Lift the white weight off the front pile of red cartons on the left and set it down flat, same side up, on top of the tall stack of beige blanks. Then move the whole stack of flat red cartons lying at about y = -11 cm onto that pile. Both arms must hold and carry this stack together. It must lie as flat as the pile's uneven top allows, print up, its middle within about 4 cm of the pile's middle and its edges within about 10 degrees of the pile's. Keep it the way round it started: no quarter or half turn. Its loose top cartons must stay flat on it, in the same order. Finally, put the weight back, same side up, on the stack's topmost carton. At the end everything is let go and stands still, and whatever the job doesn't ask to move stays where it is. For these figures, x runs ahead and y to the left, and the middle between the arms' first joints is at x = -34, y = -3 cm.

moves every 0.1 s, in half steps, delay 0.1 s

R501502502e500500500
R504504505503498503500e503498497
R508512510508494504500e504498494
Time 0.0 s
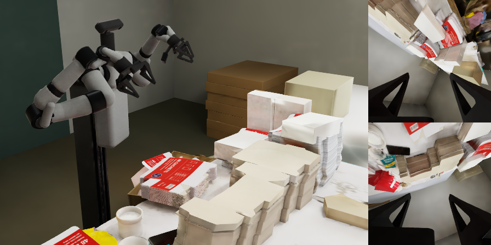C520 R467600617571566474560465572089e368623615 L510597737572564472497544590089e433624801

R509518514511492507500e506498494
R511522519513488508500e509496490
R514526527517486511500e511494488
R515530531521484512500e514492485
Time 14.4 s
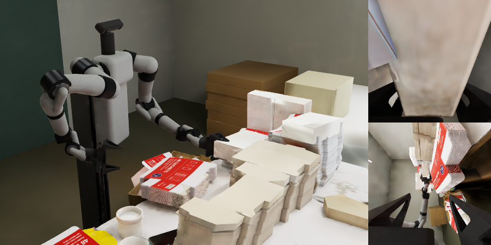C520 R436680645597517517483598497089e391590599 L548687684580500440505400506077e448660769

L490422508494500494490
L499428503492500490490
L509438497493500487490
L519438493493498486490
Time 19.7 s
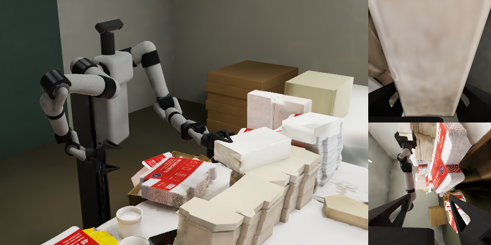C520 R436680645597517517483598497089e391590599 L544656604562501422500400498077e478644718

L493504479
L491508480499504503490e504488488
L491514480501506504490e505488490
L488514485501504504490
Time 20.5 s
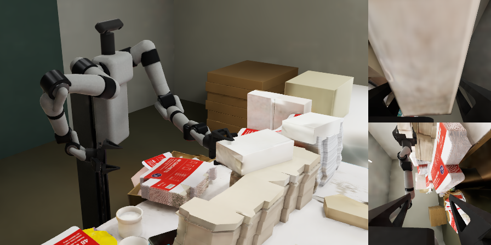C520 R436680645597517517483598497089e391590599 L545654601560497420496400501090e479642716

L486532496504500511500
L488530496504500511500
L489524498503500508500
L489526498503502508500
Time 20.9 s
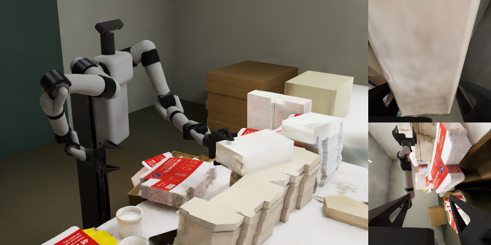C520 R436680645597517517483598497089e391590599 L545654601561498420498400501091e479642716

L491524499504502505500
L492524501504502505500
L494522502504500505500
L494520502
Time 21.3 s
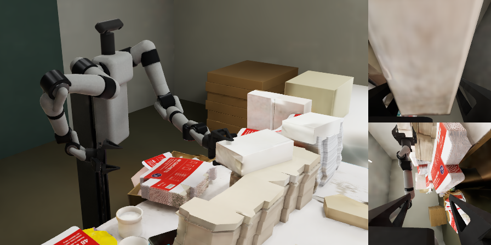C520 R436680645597517517483598497089e391590599 L544654600560499420499400501091e479642716

L500520506
L505518509
L505516509
L505516507
L505512507
L504510505
L503508503
L501506502
L503504501
hold
L501504502
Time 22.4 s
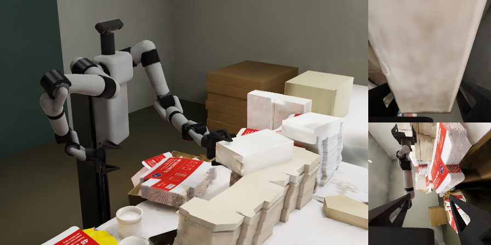C520 R436680645597517517483598497089e391590599 L544655599559499420499400500090e478642715

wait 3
L499502503
L498504505
L490508514
L483510523
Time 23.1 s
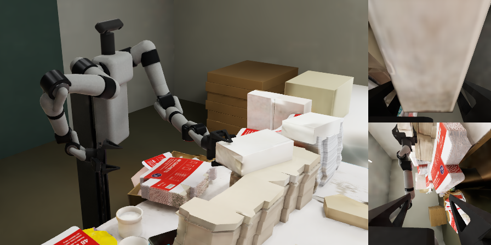C520 R436680645597517517483598497089e390590600 L543655600559499420500400501090e478644718

L472514540
Re487500507 L466514553
Re486500507 L459514559
R508498504 L458514562
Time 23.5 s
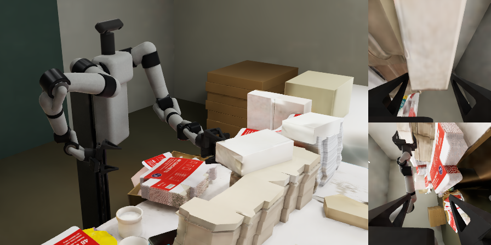C520 R434681644597520516481598496089e390589600 L536656609559499420500400501090e476648727

R508496506 L468512547
R498500507 L467514546502502499500
R498500505 L461512552e495504563
L457514553501504497500e494502566
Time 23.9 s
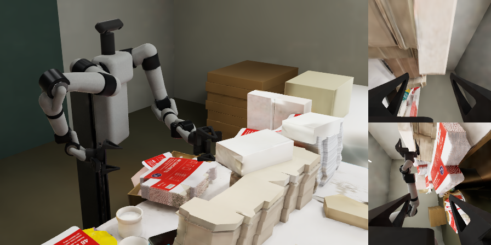C520 R436680644597517517483598497089e389589600 L528658619559499419500400501090e473652738

R497502499 L460520555
L459516557499504498500
L450520556
L471516538
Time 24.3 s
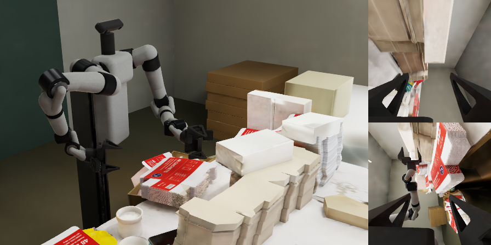C520 R435680644597518517483598497089e389589600 L520661628556500417500400500090e471652749

L471514538501504497500
L461508546
L449512554499506498500
Re489500506 L467520539
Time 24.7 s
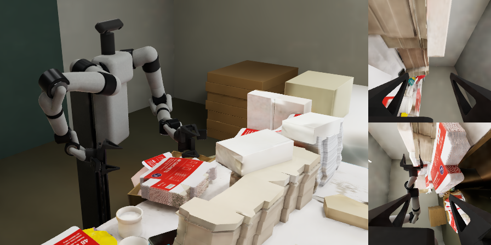C520 R435680644597518517483598497089e389589600 L513664636554500416500400500090e468651759

Re489500506 L472514540
R509498497 L461510546499504498500
R508498497 L448512552497506499500
R495500504 L469518539
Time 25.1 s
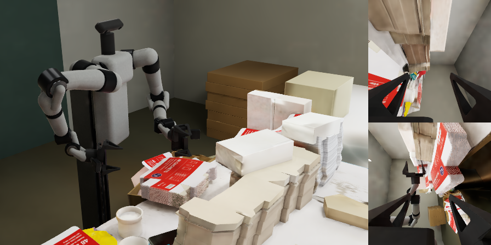C520 R436680643597517517484599496089e388589601 L504667646552500414500400500090e464649769

R495500504 L467516537502504499500
L458504544
L451512553499504496500
R497502499 L467518537
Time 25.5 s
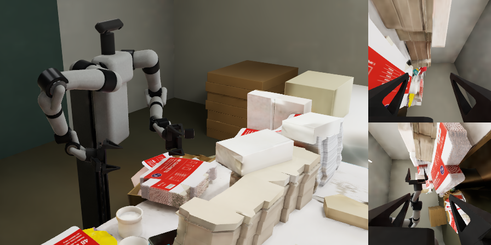C520 R436680644597517517483598497089e388589601 L498670653550500413500400500090e461645777

R498506501500500500500 L469514539500504500500
R500508500501500497500 L461504546
R503510501 L450516556500506500500
R502508499 L465518538
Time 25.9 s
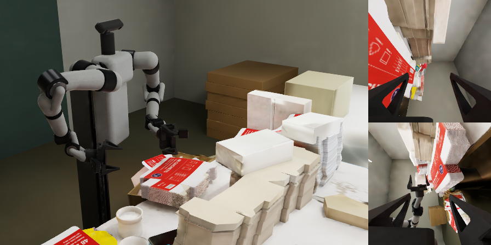C520 R435681645597517518483599497089e388591601 L490673662548499412500400501090e458640784

R506512498501502496500 L468512537
R506522498 L460502542497504497500
R507526502501500496500 L449514554e498454530
R504516501 L469514539
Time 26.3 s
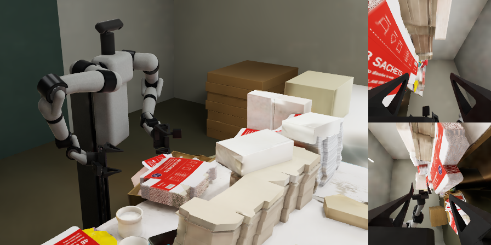C520 R437685645597514518486599498089e387595601 L481676672545500411501400501090e456634790

R504522501501502496500 L472512535501504497500
R506530500502502493500 L472508546498506494500
R511536502503502490500 L456516556501506497500
R507522502 L462516537
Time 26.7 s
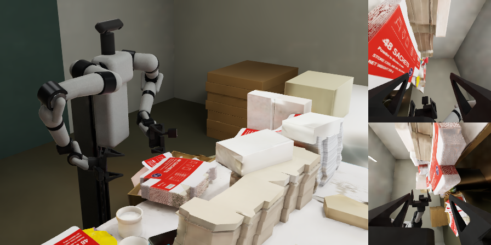C520 R438690645598510518490599498089e387602601 L474679680543499410499400500090e456628794

R508524504502500495500 L468526530500504500500
R509536501501500491500 L468536537
R509534501502502493500 L470536534
R509532507504502494500 L481546519500502500500
